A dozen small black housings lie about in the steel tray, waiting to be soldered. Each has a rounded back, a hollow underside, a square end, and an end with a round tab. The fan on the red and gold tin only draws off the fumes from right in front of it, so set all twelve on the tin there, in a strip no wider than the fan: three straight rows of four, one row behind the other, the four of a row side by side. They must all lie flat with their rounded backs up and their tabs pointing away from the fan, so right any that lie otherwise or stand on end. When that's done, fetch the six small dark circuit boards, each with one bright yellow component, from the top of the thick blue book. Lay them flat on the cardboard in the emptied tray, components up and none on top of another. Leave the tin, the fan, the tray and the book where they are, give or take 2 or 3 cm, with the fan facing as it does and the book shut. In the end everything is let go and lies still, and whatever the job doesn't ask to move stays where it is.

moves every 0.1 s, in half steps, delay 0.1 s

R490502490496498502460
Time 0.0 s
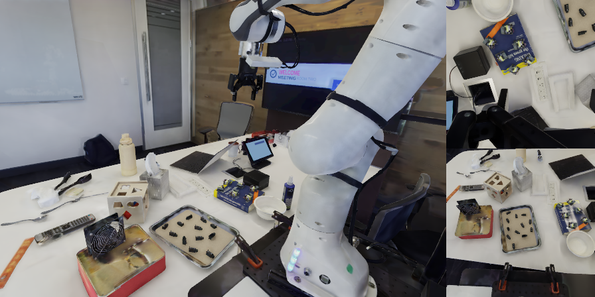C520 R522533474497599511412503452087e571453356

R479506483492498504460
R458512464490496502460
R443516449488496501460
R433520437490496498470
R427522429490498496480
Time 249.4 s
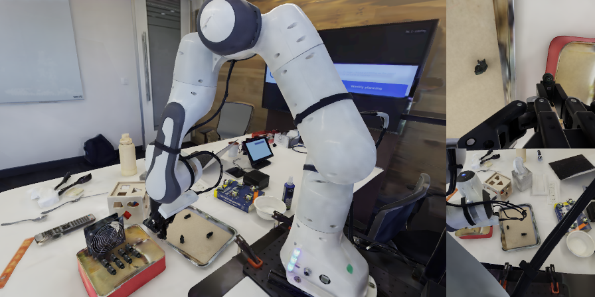C520 R453643400499600499440499420014e505481380

R449494438502506498490
R456496454502506498490
R452498450502506498490
R449500446502506500490
R441500439502506500490
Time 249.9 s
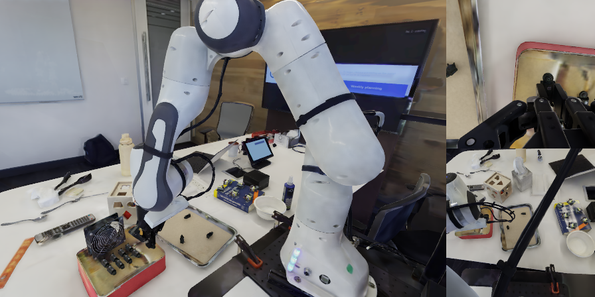C520 R446642388500600499441499419014e503481373

R452502454502506500490
R450506450502506498490
R445510447502506498490
R443514443502506498490
R439522439
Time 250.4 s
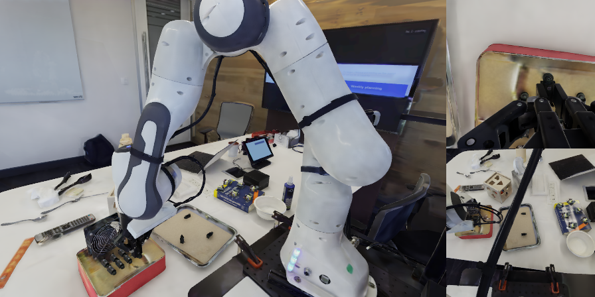C520 R439640376500600499442499418014e501481366

R443530445502506500490
R448534454
R461544476502506498490
R470550491502506498490
R476552503502506498490
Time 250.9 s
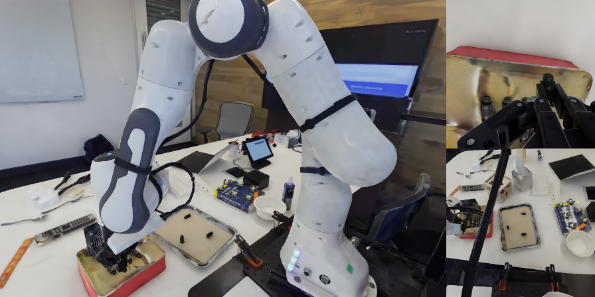C520 R433642366500600499443499418014e499484361

R478544507502508500490
R478540507502508500490
R478538507502508502490
R478536505502508502490
R476536505502508502490
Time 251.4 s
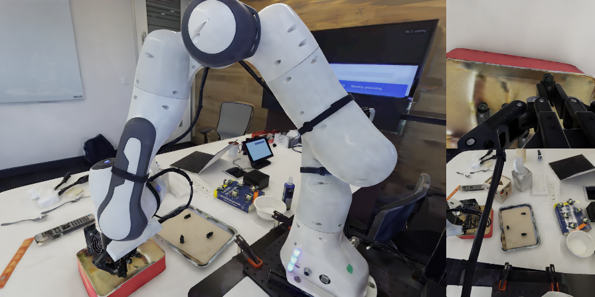C520 R434647366501600499443500418014e496487361

R474534505502508502490
R472532505502508504490
R470530505502506504490
R472528505500506504490
R474524505500506504490
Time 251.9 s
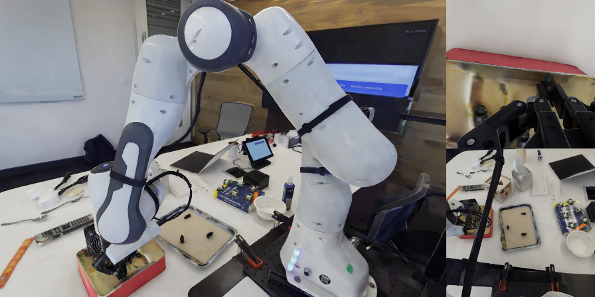C520 R433649366502600499443500418014e495489361

R476522505500506504490
R478520505500506504490
R478520505500506504490
R478520505500506504490
R482520505502506502490
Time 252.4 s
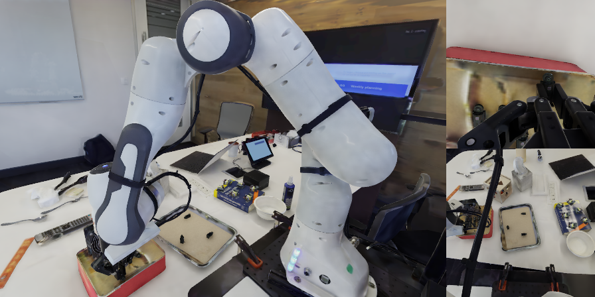C520 R432649366501600499442500418014e494490361

R488516505
R492510502
R496502500
hold
R502496498
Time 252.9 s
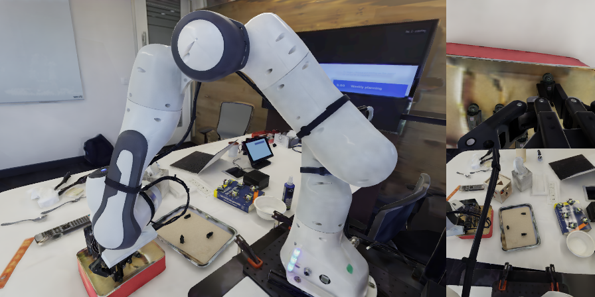C520 R430652367500600499441500419014e492493361

R504496500
R504496500
R504496500
R504496500
R504496500
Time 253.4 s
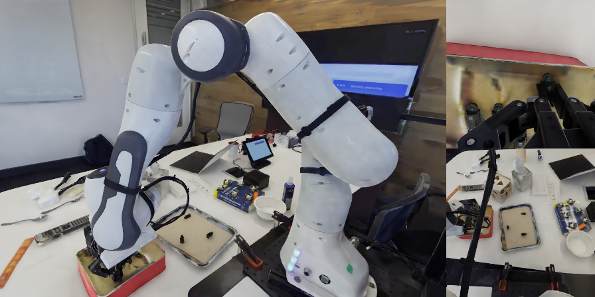C520 R429652367500600500441500420014e492493360

R504496500
R504496500
R504496500
R504496500
R504496500
R504496500
R504496500
R504496500
R504496500498500500514
R504496500498500500506
R504498500498500500506
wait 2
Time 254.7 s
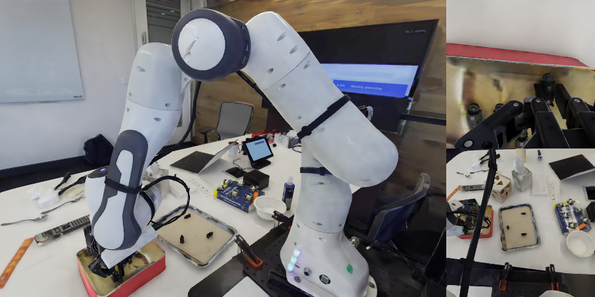C520 R430651367500600500440500420019e493492360

hold
hold
R498500494
R498500494
R498500496
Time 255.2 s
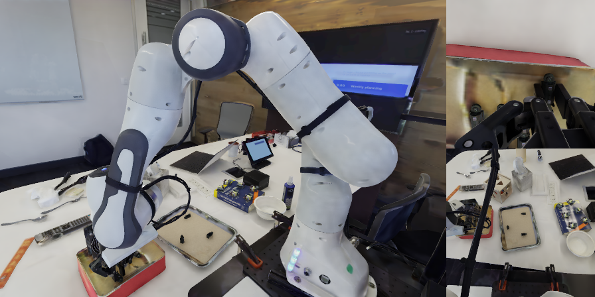C520 R430651367500600499440500420019e493492360

hold
R498490500
R498480502
R504458500
R510440500
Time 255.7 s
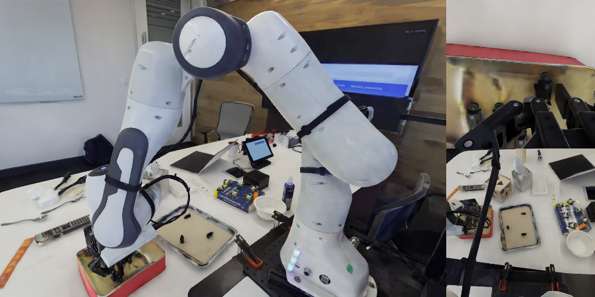C520 R429650367499600499440499420019e494490361

R533444522500500496500
R550452546498502492500
R559468559498504492500
R558482575496504492500
R554490580496504492500
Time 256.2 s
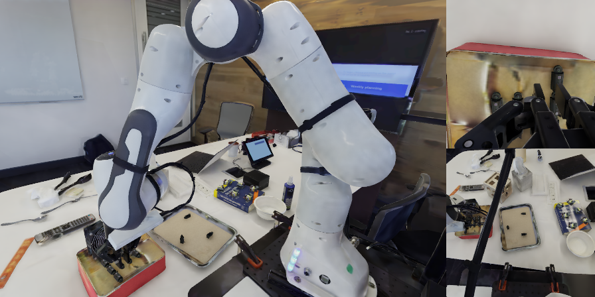C520 R435642374501600498439499421019e499484365

R550496582494504492500
R544498584494504492532
R540500584494504492532
R536500584494504492529
R534502582494504492519
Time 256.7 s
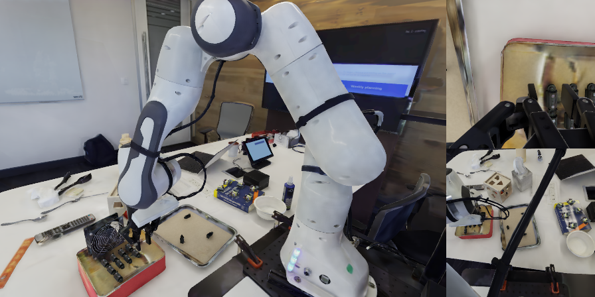C520 R444642392505600495436500423042e502482375

R530504583494504492510
R526506585494504492500
R522508587494504494500
R518512589494504494500
R518516591494504494500
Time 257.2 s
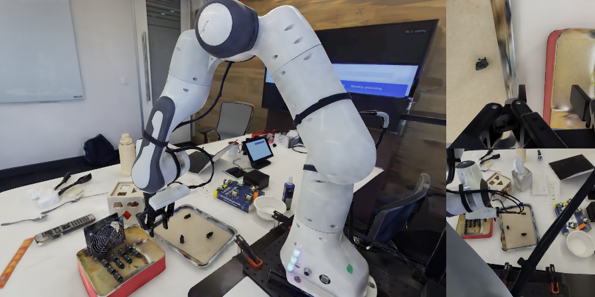C520 R452642408508599492434499425052e505483384

R516522591494504492500
R514528593494504492500
R515534595496504492500
R515538599496504492500
R515540601496502492500
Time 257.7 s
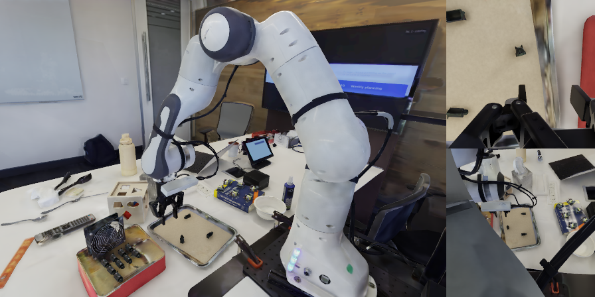C520 R457643424511599488431498427052e508485393

R517540603496502492500
R517544605496502492500
R517546605496504490500
R517548603496504490500
R508542580498502492500
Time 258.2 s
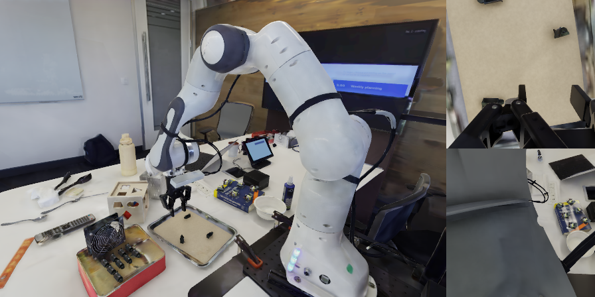C520 R462647441513598484429498430052e509491401

R505544570498500492500
R505544562500500492500
R505542560500500492500
R507540558500500492500
R506538552500500492500
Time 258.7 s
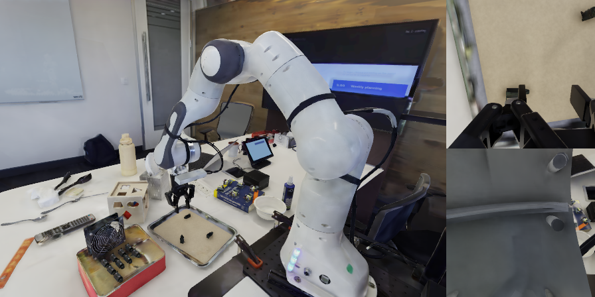C520 R464651450514597481428498431052e509497407

R506536544500500492500
R504534538500500492500
R504534534500500492500
R504532532500500492500
R506532532500500492500
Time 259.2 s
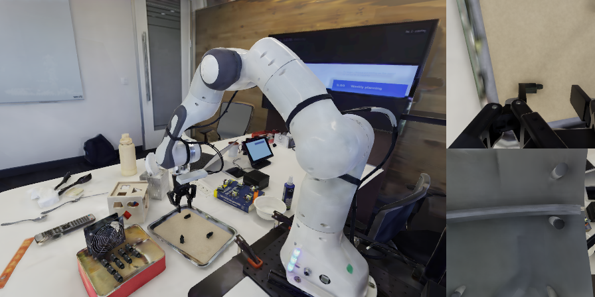C520 R465654454516597480426498432052e508501410

R506532532500500492500
R505528528500498494500
R503526524502498494500
R501522520
R501520518502498494500
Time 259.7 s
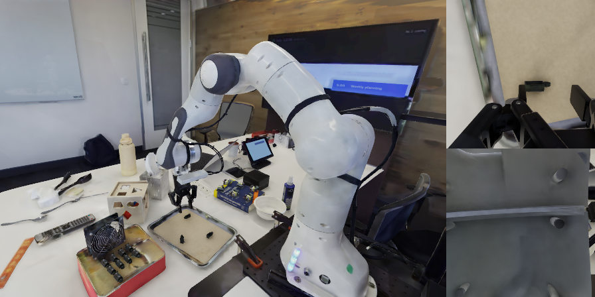C520 R466656456516596478426497433052e508504411

R501518516502498494500
R501518516502498494500
R503516514
R503514512
R500508506
